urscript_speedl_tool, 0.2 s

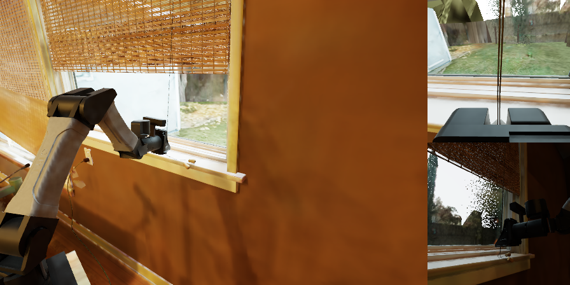R -200 335 891, 39 14 91, 91 6 -40, 2. Camera 398, 0 32 95, 100 0 0

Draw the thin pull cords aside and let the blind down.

speedl(in_tool([-0.016, -0.129, 0.012, 0.23, -0.03, 0.12]), a=5)
rq_move(255)
